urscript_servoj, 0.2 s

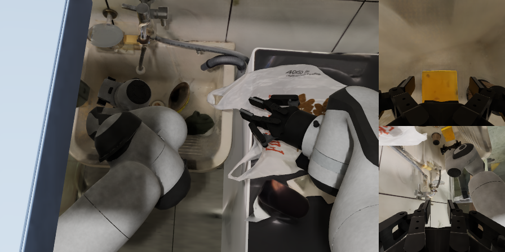R joints 3 5 3 -139 89 126 -2, 516 -18 557, 26 84 -47, -96 30 0, 28. L joints -21 90 29 -89 -44 175 -115, 567 422 71, 11 42 -90, 99 2 13, 85. Camera 154 -11 1405, 31 12 -94, 36 -93 0
servoj([0.0438, 0.0840, 0.0534, -2.4204, 1.5599, 2.1934, -0.0414]) # right
rq_move(171) # right
servoj([-0.3735, 1.5751, 0.5048, -1.5464, -0.7681, 3.0481, -2.0038]) # left
rq_move(1) # left

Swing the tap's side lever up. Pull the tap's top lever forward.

rq_move(170) # right
servoj([-0.5971, 1.4710, 0.6026, -1.7852, -0.8139, 3.0570, -2.1289]) # left
